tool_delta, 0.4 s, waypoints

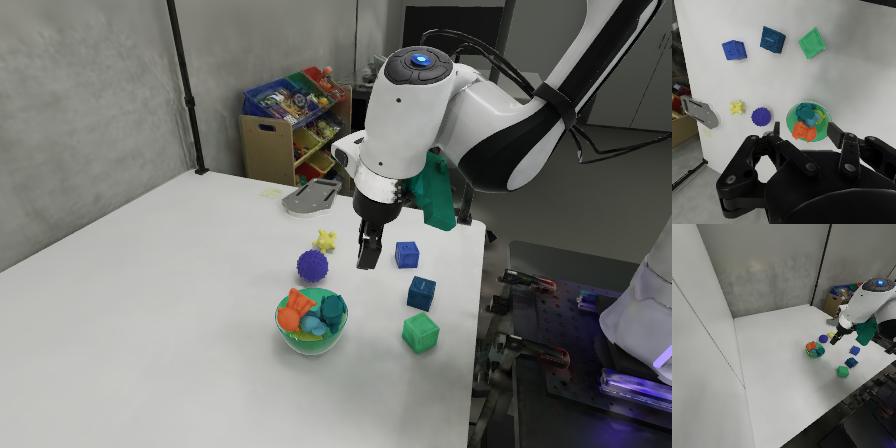R 49 380 520, -11 94 34, -10 33 -94, 75. Camera 641, 0 53 85, 100 0 0

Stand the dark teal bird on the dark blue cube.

R464532558503501500501
